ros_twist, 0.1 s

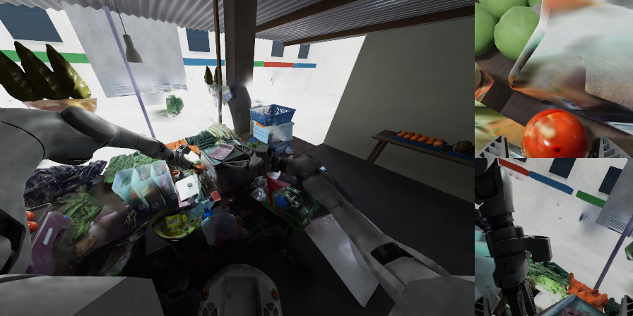R 462 55 371, 46 88 -9, 82 -39 41, 104. L 616 302 157, 52 -33 -79, -54 -84 -1, 72. Base. Camera -99 25 722, 83 0 -55, 0 -100 0

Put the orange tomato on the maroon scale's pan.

right_twist: {linear: {x: 0.000, y: 0.000, z: 0.000}, angular: {x: 0.00, y: 0.00, z: 0.00}}
right_gripper: {position: 0.105}
left_twist: {linear: {x: 0.031, y: -0.015, z: -0.024}, angular: {x: -0.01, y: -0.03, z: -0.01}}
left_gripper: {position: 0.074}
cmd_vel: {linear: {x: 0.000, y: 0.000}, angular: {z: 0.00}}
